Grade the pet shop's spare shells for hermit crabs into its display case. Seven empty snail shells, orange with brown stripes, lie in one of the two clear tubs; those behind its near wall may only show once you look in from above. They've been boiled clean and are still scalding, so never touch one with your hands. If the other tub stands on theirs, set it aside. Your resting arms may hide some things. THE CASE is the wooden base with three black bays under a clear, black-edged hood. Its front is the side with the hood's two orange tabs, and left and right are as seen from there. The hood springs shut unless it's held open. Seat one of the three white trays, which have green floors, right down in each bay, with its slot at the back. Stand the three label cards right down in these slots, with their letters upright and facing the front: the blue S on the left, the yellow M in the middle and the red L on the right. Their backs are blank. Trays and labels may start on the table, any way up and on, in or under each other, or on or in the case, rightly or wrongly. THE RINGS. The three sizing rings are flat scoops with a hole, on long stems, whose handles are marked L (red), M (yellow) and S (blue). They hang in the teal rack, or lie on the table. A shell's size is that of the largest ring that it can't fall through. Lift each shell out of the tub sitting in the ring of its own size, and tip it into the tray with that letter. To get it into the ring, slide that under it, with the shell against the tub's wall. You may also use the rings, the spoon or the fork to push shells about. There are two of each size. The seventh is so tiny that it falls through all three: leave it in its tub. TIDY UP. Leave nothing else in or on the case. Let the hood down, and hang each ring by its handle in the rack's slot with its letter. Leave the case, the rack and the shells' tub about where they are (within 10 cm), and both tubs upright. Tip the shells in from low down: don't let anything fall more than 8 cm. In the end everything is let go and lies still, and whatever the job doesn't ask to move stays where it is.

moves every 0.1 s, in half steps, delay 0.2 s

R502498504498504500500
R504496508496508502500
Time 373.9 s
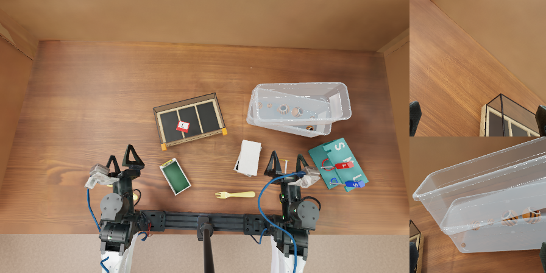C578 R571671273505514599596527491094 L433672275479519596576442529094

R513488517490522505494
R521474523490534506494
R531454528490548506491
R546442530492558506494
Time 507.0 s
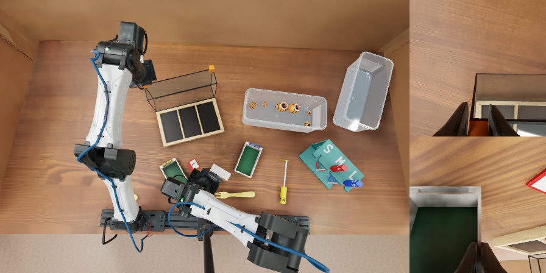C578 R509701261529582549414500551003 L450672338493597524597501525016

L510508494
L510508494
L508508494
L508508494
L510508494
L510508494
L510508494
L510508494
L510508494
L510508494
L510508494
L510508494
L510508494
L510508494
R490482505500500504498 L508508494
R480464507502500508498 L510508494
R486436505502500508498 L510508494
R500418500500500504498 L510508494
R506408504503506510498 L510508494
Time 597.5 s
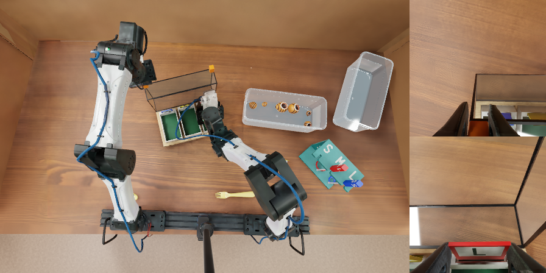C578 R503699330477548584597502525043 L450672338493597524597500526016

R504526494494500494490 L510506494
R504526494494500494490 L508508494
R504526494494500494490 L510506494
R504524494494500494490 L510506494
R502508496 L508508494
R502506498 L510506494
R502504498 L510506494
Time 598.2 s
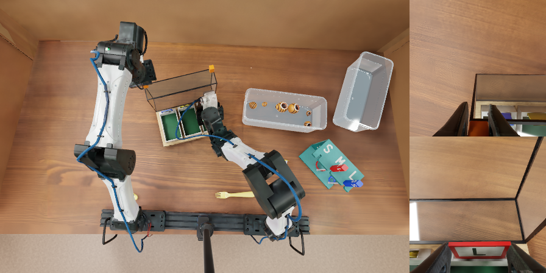C578 R503701330477550584597502525043 L450672338493597524597500526016

R504504498 L508508494
R504504498 L508508494
R502504498 L510506494
L510506494
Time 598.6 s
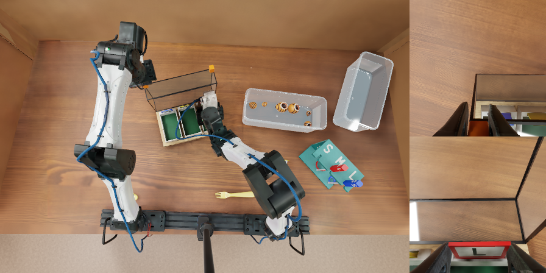C578 R503701330478550583597502525043 L450672338493597524597500526016

L510506494
L510506494
L510506494
L508506494
L508506494
L510508494
L510508494
L510506494
R502502500500500500521 L510508494
R502502498500500500521 L510506494
R500498500500500502513 L508506494
R496482504504498504500 L510508494
R496482502504498504500 L510506494
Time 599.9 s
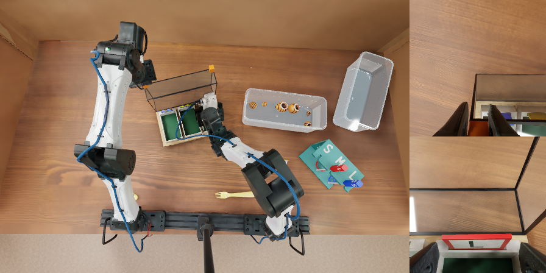C578 R504704329479553582597500525062 L450672338493597524597500526016

R496482502504498504500 L510506494
R494474504506498506500 L510506494
R494464504506498506500 L510508494
R496442496506498506500 L510508494
R499418488506498506500 L510506494
R514400469504504506500 L508506494
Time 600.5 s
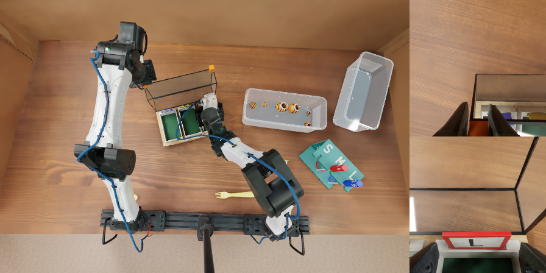C578 R504704329479553582597500525062 L450672338493597524597500526016

R530394456502508506500 L508508494
R548414450500514506500 L510506494
R555432449500518508500 L510508494
R561450449496522508500 L510506494
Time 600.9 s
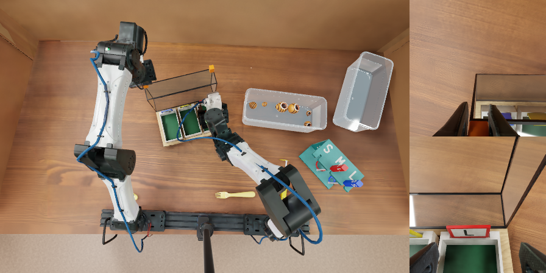C578 R509691322481555582597499523062 L450672338493597524597500526016

R546466466498518508500 L510508494
R547462470501518510500 L510506494
R554462463498520508500 L510506494
R568458453496524508500 L510506494
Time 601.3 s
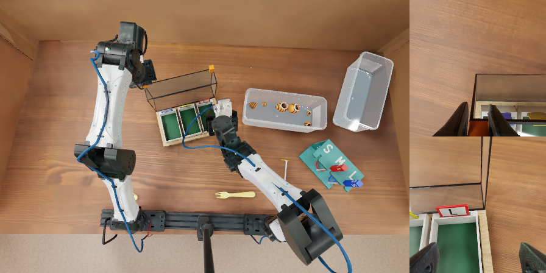C578 R516687315486557581599500517062 L450672338493597524597500526016

R551456471503520510500 L510508494
R553458471503520510495 L508506494
R560468461498522508500 L510508494
R570464450496524508500 L510506494
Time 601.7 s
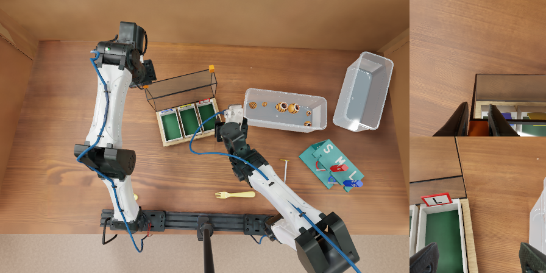C578 R524683308492559580600502509061 L450672338493597524597500526016

R551462469502520508500 L510508494
R551464469502520508500 L510506494
R558472461498522506500 L508506494
R570468452496524506500 L508508494
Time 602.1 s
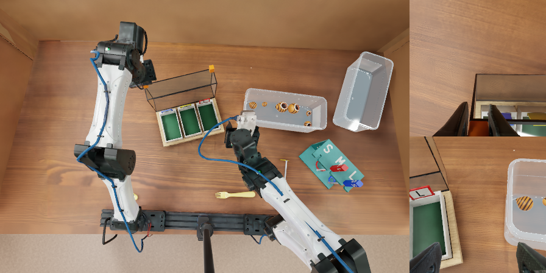C578 R533679301498561579600503500058 L450672338493597524597500526016

R553466469502520508500 L510506494
R551468469502520508500 L510506494
R558474459496522506500 L508506494
R568470451496524506500 L510506494
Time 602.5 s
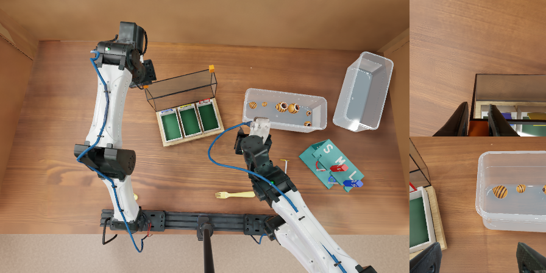C578 R543675293505564577599504491058 L450672338493597524597500526016

R548468468502520508500 L510506494
R549466470502518508495 L508508494
R556472461498520506495 L510506494
R564462455500522508500 L510506494
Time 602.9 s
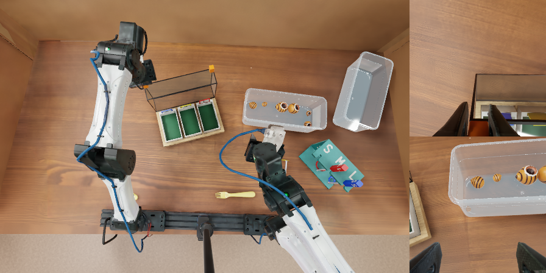C578 R552672285511567573598504481055 L450672338493597524597500526016

R541462472504516508500 L508506494
R539458472505516510500 L508506494
R546456466500516508500 L510506494
R556444459505520510500 L510506494
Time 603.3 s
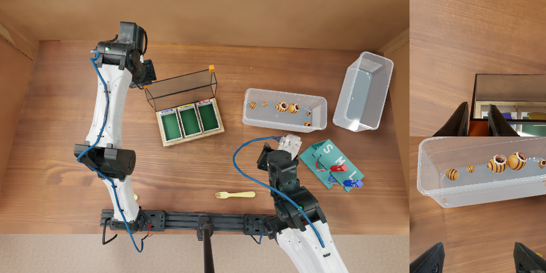C578 R562671277519571568596502472053 L450672338493597524597500526016

R537446476508514510500 L510508494
R535450474506512508500 L510506494
R544452466502512508500 L510506494
R554448459502514506500 L508506494
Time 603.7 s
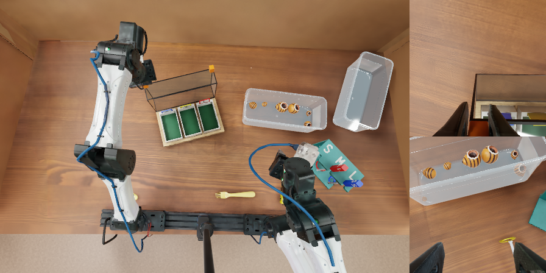C578 R570667271524572565592504462053 L450672338493597524597500526016

R535452474506506506500 L510506494
R531452472506504504495 L510506494
R538456464500506504495 L510506494
R550450455500508504500 L510506494
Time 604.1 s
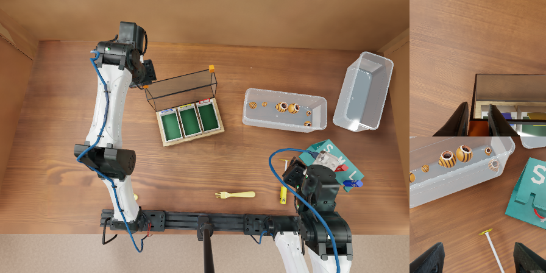C578 R580663263529575559587504451051 L450672338493597524597500526016

R533452474 L510506494
R529458477504498502500 L510506494
R537460470502500502500 L508506494
R550456461502506500500 L510506494
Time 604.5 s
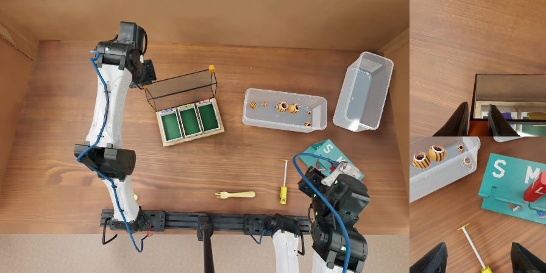C578 R589660256534578554582504443049 L450672338493597524597500526016

R557468471500504500500 L510508494
R559482481498502502500 L510506494
R556490489496502502500 L510508492
R558500497498504500500 L510506494
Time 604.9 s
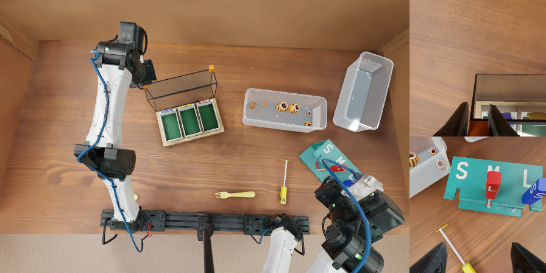C578 R600657248540579546574503432049 L450672338493597524597500526016

R560500505500504498500 L508506494
R558504505500508498500 L510506494
R546510504498508500500 L510506494
R530504504 L510506494
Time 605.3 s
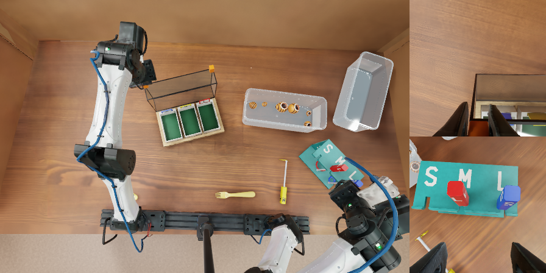C578 R610660246541582540569501427049 L450672338493597524597500526016

R526504503500506498500 L508508494
R526506501 L510506494
R526510499500506500500 L510506494
R522510497498506500500 L508506494
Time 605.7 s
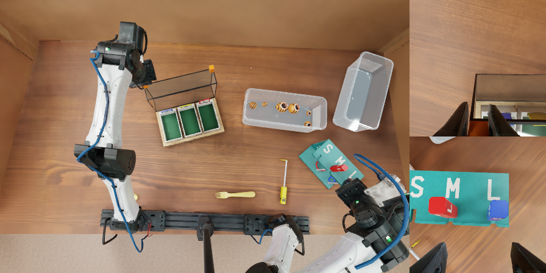C578 R615662246542582538567501425049 L450672338493597524597500526016

R518508499498506500500 L510506494
R518508499498506500500 L510508494
R518506499498506500500 L510506494
R518508497500506500500 L510506494
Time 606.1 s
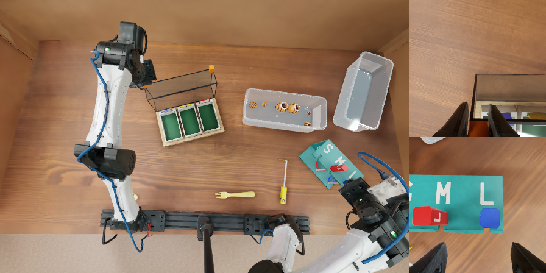C578 R619664246542584536565500424049 L450672338493597524597500526016

R514504497500506500500 L508506494
R508502498 L510508494
R506500500 L510508494
R506498500 L510506494
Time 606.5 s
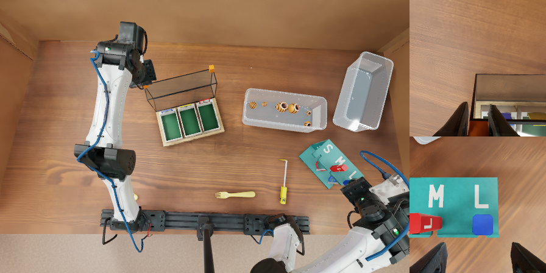C578 R621665246542584534563499423049 L450672338493597524597500526016

R504498500 L510506494
R504498502 L510506494
R504498502 L508506494
L510506494
L510506494
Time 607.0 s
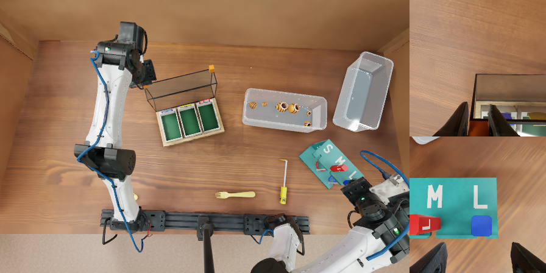C578 R621665246542584534563499422049 L450672338493597524597500526016

L510508494
L510506494
L510508494
L510506494
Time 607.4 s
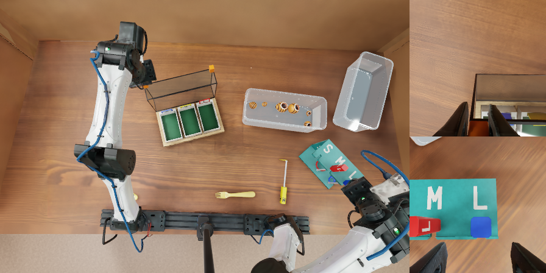C578 R621665246543584534562500422049 L450672338493597524597500526016

R504504502 L510506494
R506510504 L510508494
R508524510500498500500 L510506494
R509534516 L510508494
R505530512498496504500 L510506494
